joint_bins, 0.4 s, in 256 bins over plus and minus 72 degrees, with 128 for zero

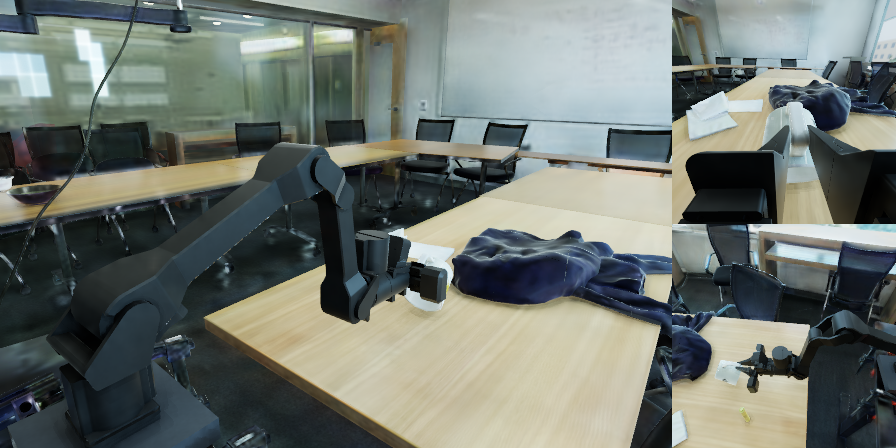R joints 3 158 77 77 1 -2, 601 35 130, 100 5 -8, 5 -100 4, 13. Camera -100 -378 472, 71 64 -30, 67 -74 0

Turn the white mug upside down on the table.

128 131 127 136 129 130 0
